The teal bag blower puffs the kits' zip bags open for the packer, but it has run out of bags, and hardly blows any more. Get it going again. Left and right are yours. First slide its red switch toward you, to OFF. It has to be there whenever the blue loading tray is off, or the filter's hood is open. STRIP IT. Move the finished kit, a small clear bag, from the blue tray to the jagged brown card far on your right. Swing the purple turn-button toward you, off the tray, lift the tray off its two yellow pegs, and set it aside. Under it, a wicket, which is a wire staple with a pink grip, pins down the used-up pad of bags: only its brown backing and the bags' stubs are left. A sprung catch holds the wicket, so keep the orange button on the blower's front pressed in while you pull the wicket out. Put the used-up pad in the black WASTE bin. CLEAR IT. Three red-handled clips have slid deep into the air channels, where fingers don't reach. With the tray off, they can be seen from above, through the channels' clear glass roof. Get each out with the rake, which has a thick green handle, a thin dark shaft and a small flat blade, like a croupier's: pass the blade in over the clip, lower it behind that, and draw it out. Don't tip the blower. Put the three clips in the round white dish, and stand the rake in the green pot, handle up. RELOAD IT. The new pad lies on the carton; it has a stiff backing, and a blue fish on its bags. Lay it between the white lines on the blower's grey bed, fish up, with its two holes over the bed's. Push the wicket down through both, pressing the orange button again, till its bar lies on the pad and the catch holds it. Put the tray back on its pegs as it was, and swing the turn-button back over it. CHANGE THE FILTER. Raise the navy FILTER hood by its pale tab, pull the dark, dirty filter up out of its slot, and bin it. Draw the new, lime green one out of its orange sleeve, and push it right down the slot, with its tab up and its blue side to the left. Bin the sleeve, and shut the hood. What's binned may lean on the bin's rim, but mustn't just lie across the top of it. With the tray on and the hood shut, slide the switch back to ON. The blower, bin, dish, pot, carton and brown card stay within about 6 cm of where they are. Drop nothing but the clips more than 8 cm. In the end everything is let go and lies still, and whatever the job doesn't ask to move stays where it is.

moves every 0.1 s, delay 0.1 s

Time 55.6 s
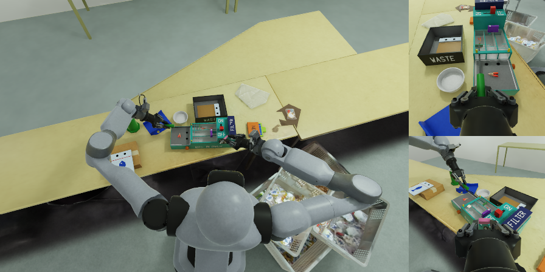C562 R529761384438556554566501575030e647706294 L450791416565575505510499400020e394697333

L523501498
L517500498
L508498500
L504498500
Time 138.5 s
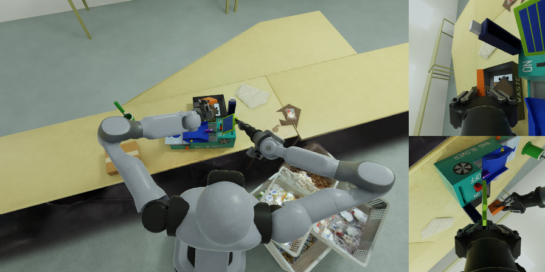C562 R540744399463553576417445497010e639675302 L509760446524557578530573438018e415680347

R495486499501498466490e464458538 L507535533488488497490e546501521
R494487501501498466490 L501536523496493499490
R496498509501499472490 L496543509498497500490
R495508516500499479490 L499543501e516511508
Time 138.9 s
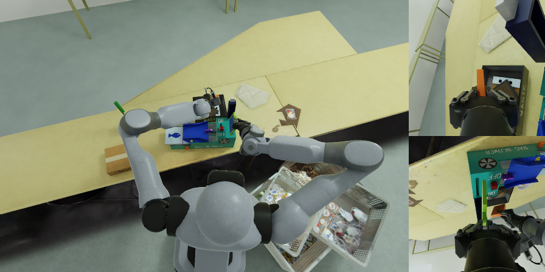C562 R539741400489563577401489495010e625660316 L511774455518565574540564434018e429682355

R500517518500500489490 L499534500e516504506
R501519518e491511519 L498529500
R502514509e500511510 L498516501
R500505503 L499508499
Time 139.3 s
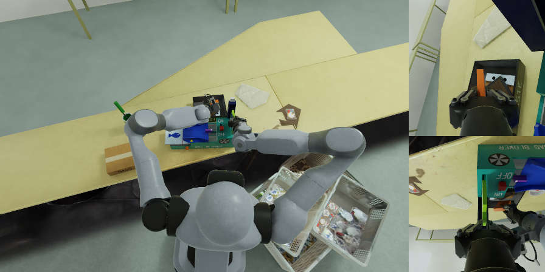C562 R539748406495563577400498495010e616658324 L510785455517566573539564434018e433686357

hold
hold
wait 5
R500504500 L500503500
R500507501 L500506500
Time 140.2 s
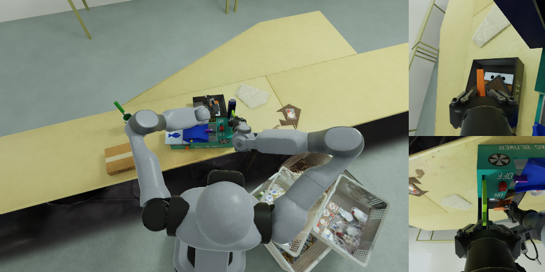C562 R539748406495563577400498495010e616659325 L511786455518565574540564434018e434686358

R501512500 L500505500
R501514499 L500502500e508492501
R501514498496500500490 L499501500500499500528e510489501
R500511498493500500490 L498499501500500501528
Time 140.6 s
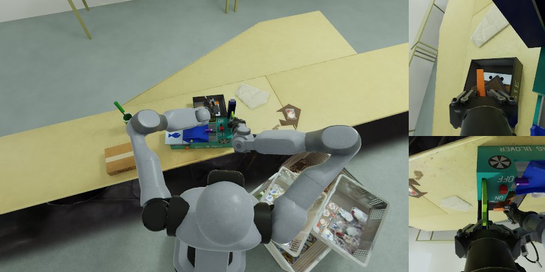C562 R539753406495565576400498495010e615660327 L511787455518565574540563434021e435686358

R501508504492500501490 L498499501500500501524
R500510507491500501490 L499498501500500500507
R500508505494501500490
R500503502 Le504495500
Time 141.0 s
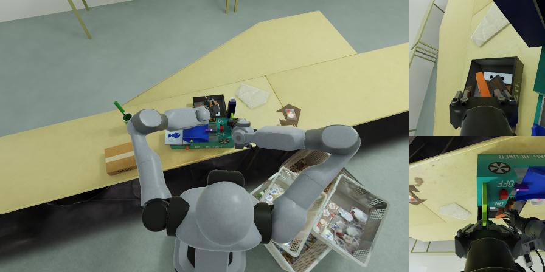C562 R539756408495573569400498495010e615661327 L511787455517565574540564434045e436684358

Le504495500
hold
hold
hold
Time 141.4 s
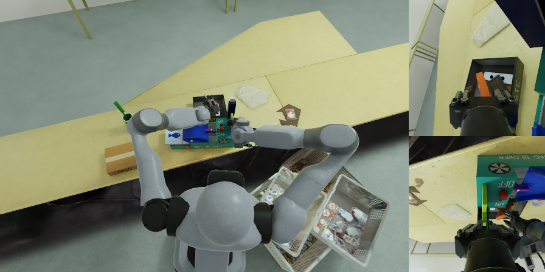C562 R539756408495573568400498495010e614662329 L511787455518566573540563434045e436682357

R500509499 L498493493
R500519499 L496484487
R500529499 L492468478
R501533499 L491456471
R501533499 L492447471e482454478
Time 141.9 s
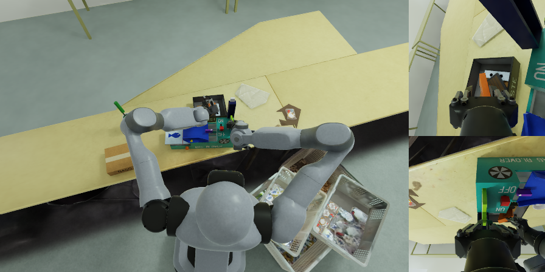C562 R539765408496572569400498496010e613665332 L507776447517566573540564434045e430674353

R500533499 L491446473e485451474
R500525499e500518509 L474458474
R500519499e502516506 L460474471
R500509500 L449493468e462480466
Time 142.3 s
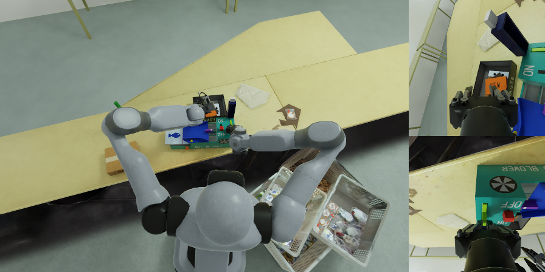C562 R539775408496573569400498496010e611671336 L501759438518565574540564434045e421661343

R500503500 L446502468e463485464
R500503499500500500520 L441508469
R500503499500500500520 L441508469
R501503499500500500517 L445507470
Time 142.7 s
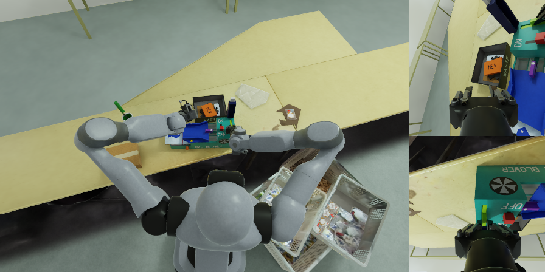C562 R538776408496573569400498496024e611672336 L476759424518565574539564434045e403657326

R501501500500500500506 L448507472
L461505478
L472504484
L487501492e494498487
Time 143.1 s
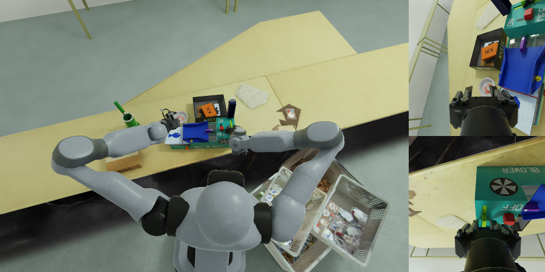C562 R539776408496573569400498496029e611673336 L460761415518565574539564434045e391659312

L495501497e501496497
hold
hold
hold
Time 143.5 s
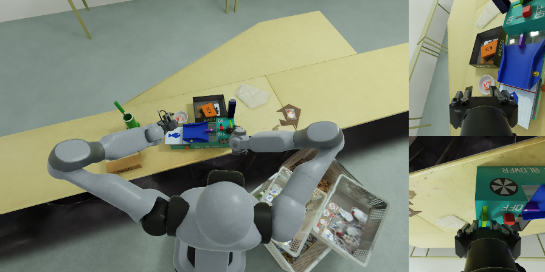C562 R539776408496573569400498496029e613672335 L458761414518566573540563434045e390659310

hold
R500489495
R500479489
R498460488496504510500
R497449488492508519500
R498440500490514529540
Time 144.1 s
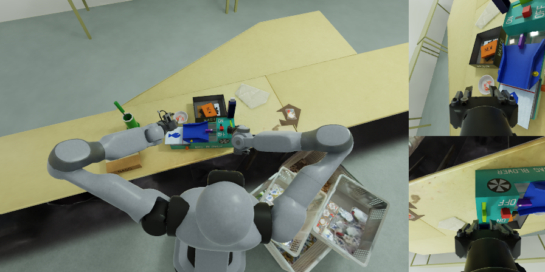C562 R539764402490577563401485503029e620670328 L458761414518566573540563434045e390659310

R496442504486517535540
R501444516486521535533e528520475
R503448521487523533515e518520486
R507465531488526526505
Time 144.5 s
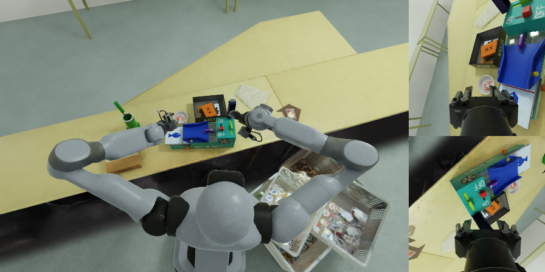C562 R538744404469581551421449533070e630673318 L458761414518566573540563434045e390659310

R510475542489529519500
R508488544490526512500
R508494543492523508500
R502510533495514505500e484511524
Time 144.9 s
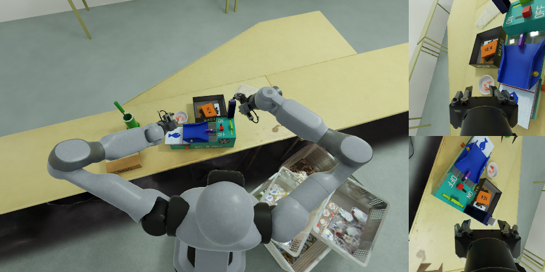C562 R540735423470581550458442570073e627676323 L458761414518566573540563434045e390659310

R497522524498506502500e489517519
R495526510
R495518501501500501500
R499509481503500501500
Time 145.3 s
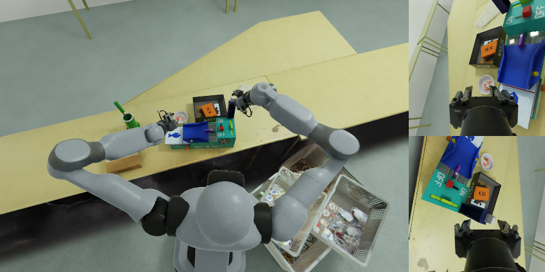C562 R539743429470581551463441572073e625680327 L458761414518566573540563434045e390659310

R502506463503500501500
R499506452503498501500
R497509448503498501500
R497514448504496500500
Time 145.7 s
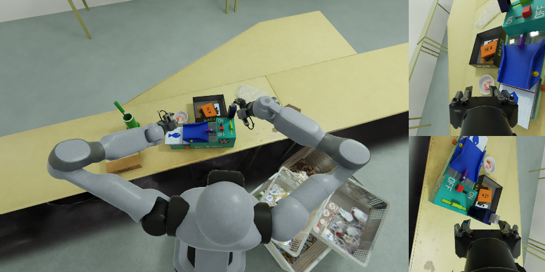C562 R541746413469577555465436569074e633683318 L458761414518566573540563434045e390659310

R497517451505495500500e523518468
R500525454505495499500e521522469
R501530457506495499500
R500536462506495499500
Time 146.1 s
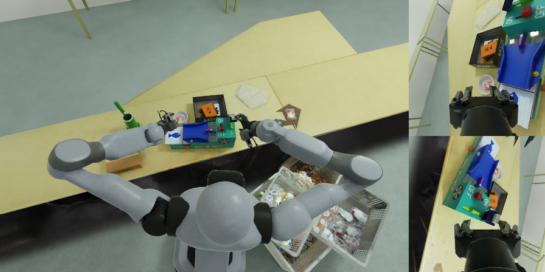C562 R543754396466572561461430560074e642690306 L458761414518566573540563434045e390659310

R498541465505495499500
R498543471504496499500
R499543477503496499500
R499533485502497499500
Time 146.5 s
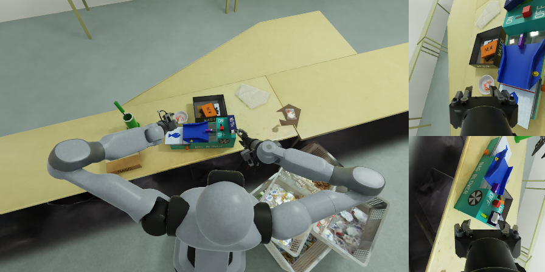C562 R543770386463566565456426551074e646697299 L458761414518566573540563434045e390659310

R499524490501498500500e502514496
R499511495e501510497
R500504497
R500502498
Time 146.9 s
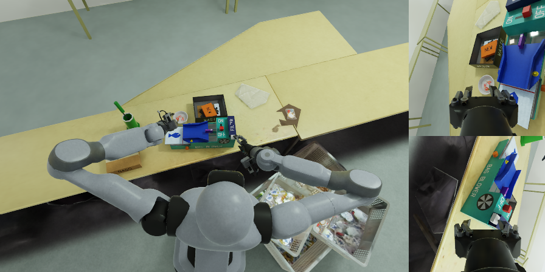C562 R543775384462565565456425549074e647700296 L458761414518566573540563434045e390659310

R500502498
R500502498
R500502498
R500502498
R500502499
R500501499
R500501499
R503495492
R506488485
R503481486500500500460
R497476491501499500460
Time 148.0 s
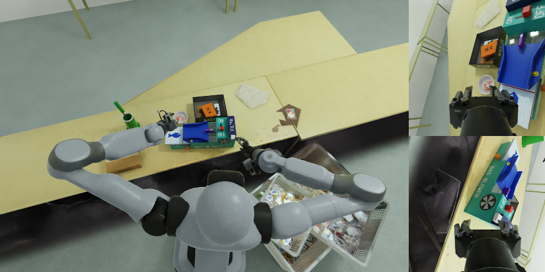C562 R545774379462567564455427551069e647699294 L458761414518566573540563434045e390659310

R484480503501498499460
R473487514500498499460
R468490520500497499467
R470490521500497499482e484503542
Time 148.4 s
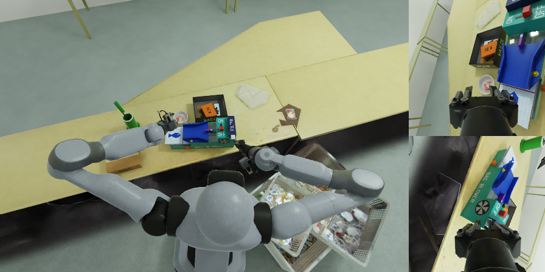C562 R536769380462569561452429551001e644698302 L458761414518566573540563434045e390659310

R470491522500497499500e482505540
R469493523500498500500
R478500528500499500500
R486506532
